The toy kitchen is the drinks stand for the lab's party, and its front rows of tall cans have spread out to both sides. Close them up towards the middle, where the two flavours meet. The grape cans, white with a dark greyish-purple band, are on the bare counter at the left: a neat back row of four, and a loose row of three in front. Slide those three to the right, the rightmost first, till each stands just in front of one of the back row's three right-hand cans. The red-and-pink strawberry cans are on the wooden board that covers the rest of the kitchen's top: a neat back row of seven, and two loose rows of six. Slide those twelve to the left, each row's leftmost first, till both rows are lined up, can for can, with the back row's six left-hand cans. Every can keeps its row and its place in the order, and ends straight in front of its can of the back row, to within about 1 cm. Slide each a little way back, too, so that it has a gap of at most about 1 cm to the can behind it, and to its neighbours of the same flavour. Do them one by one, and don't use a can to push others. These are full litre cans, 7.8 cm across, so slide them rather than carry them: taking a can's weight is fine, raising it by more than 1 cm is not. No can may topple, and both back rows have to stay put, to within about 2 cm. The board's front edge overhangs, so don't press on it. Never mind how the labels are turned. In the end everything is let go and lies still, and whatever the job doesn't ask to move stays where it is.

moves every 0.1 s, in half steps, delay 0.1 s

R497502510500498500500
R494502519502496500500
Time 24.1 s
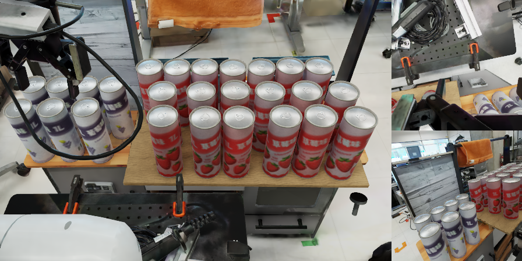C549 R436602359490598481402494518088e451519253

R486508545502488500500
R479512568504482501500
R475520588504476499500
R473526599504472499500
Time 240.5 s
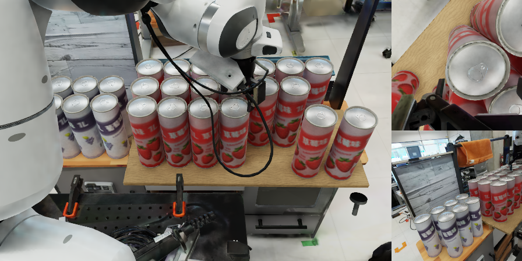C549 R522659414501600503431498572089e469528329

R507486477492500503500
R521494474492502503500
R550512470492502503500
R572526469492500503500
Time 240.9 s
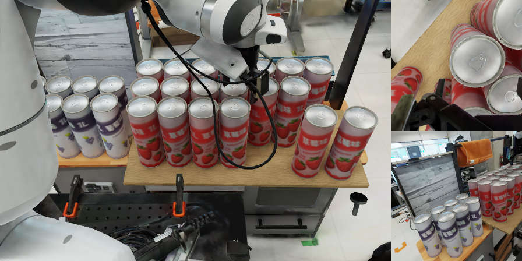C549 R524652413501600503431498573089e469525325

R564534472492498503500
R570542475492496503500
R573548479492494503500
R575550481492494503500
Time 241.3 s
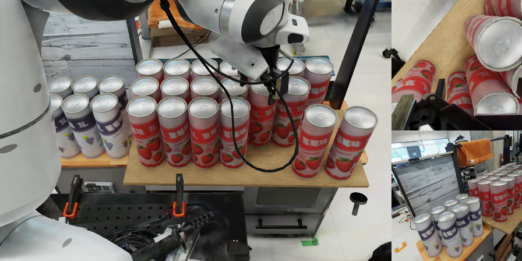C549 R535650409502600503433499574089e472526325

R583554482491494505500
R587554483493494505500
R582554486493494507500
R582556486493494507500
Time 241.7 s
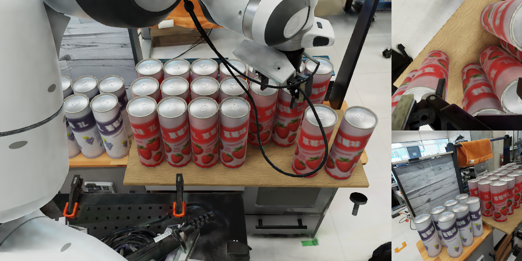C549 R548651406503600502433500574089e476529327

R582556488495494507500
R567556492495494507500
R561556494495494507500
R551556496495494507500
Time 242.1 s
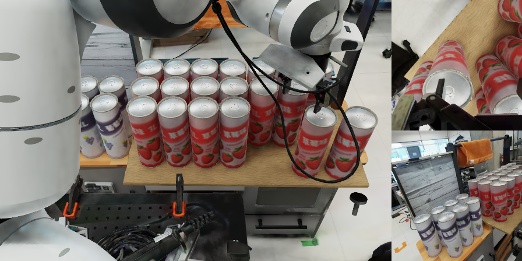C549 R560652404503600502433501574089e481532329

R543554497495494507500
R530554500495494507500
R524554499495496507500
R518552500497496508500
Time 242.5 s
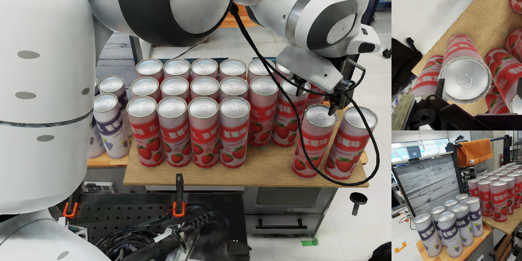C549 R569653403503600501433501574089e485535331

R516552500497494508500
R514552500497494508500
R508550499495494507500
R508550501495494507500
